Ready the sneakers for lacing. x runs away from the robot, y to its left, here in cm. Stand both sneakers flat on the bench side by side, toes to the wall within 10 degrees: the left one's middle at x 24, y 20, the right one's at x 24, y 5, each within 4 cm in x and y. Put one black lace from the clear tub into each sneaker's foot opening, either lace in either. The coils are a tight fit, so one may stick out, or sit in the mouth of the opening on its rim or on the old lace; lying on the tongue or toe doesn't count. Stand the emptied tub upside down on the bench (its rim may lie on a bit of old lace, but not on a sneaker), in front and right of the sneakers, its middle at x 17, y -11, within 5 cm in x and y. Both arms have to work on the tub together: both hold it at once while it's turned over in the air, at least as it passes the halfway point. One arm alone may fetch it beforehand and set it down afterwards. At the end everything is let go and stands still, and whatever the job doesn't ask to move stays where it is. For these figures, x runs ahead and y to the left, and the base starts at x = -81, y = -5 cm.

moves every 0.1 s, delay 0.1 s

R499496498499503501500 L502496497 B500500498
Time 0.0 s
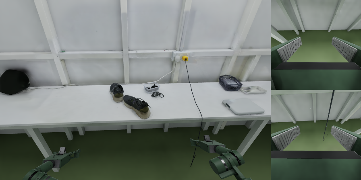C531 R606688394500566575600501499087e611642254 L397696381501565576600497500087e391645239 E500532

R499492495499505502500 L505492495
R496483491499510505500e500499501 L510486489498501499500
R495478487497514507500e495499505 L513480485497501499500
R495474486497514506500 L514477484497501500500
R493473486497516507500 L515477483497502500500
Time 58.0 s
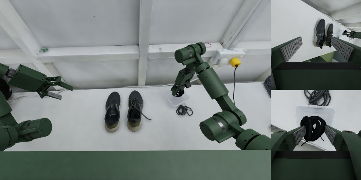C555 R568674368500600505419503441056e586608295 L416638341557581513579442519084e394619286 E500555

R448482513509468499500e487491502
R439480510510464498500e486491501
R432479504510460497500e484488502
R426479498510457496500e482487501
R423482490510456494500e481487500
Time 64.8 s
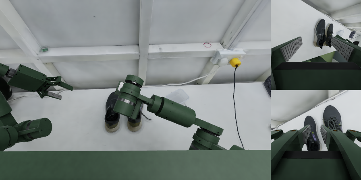C555 R487656350482589542592530475032e563608282 L416638341557581513579442519084e394619286 E500555

R573513522500523499500e511524480
R580517515499523498500e511524478
R585521507498523497500e512522478
R587522499498523496500e511520478
R585522492498522495500e509517478
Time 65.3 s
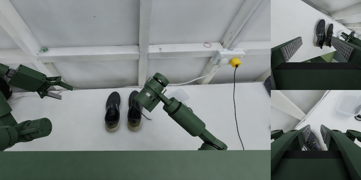C555 R535665359508590544572525435032e570621270 L416638341557581513579442519084e394619286 E500555

R578521486497520494500e508514480
R568518482496518494500e506511483
R556514482497515495500e505508486
R541510485498511497500e504507489
R523506490499506498500e503504493
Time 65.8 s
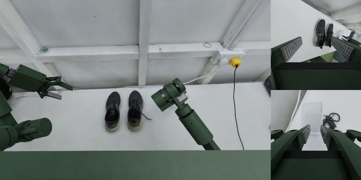C555 R569673351529590534550516415032e573627262 L416638341557581513579442519084e394619286 E500555

R508502496e501501498
hold
hold
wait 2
R502505502
R505510504
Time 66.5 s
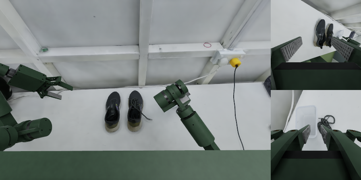C555 R571674350530589533549515414032e574628261 L416638341557581513579442519084e394619286 E500555

R505508503
R504508503
R504511504e510502505
R505512504e511502505
R506511505
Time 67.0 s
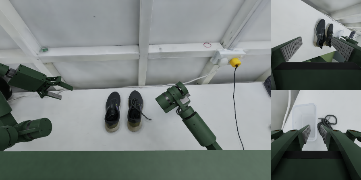C555 R574680352530589533549515414032e577630261 L416638341557581513579442519084e394619286 E500555

R505512505
R503508503
R503508503
R504511504
R504509503
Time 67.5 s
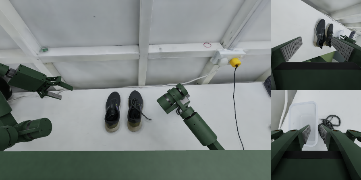C555 R575685354530589533549515414032e580630261 L416638341557581513579442519084e394619286 E500555

R502504501500501500469
R500501500500501500469
R500500500500500500481
hold
hold
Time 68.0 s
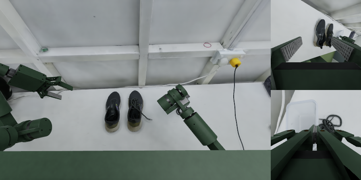C555 R576687355530589533548515414000e580630261 L416638341557581513579442519084e394619286 E500555

hold
R500484498
R500468497
R499462484
R499462470
R498467468
R498470471e499501494
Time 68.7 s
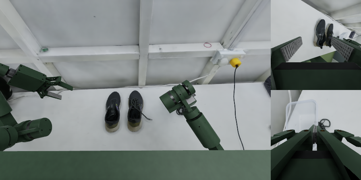C555 R576670345531589533548515414000e578630260 L416638341557581513579442519084e394619286 E500555

R499484484e502500499
R500496497
hold
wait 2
R498500503501499501500e501500501
R491501511503497504500e504501500
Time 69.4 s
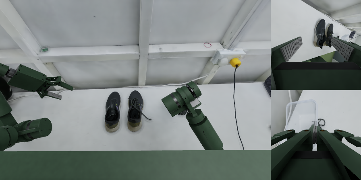C555 R576664340530589533549516414000e578631258 L416638341557581513579442519084e394619286 E500555

R481501520506495507500e507502499
R471500527510493510500e511504497
R462497531512491514500e514505496
R454491531513490517500e516505496
R446484528513489519500e518505495
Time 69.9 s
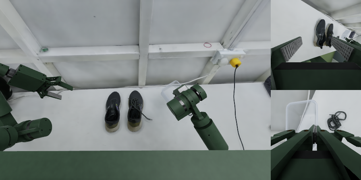C555 R560663354506586551554540426000e584633257 L416638341557581513579442519084e394619286 E500555

R441478522513489520500e519505495
R440471516513489522500e520505493
R441465507512489523500e521505492
R445461499510489522500e520504492
R451460493508490521500e518503493
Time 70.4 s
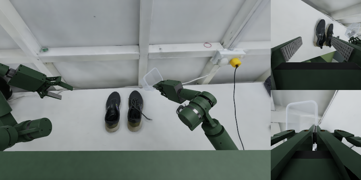C555 R524645362457562566540579453000e594635253 L416638341557581513579442519084e394619286 E500555

R459462490507492519500e516502493
R469467489505493516500e514502494
R479476489503495512500e510501496
R489485494502498507500e506500498
R496495497e501500500
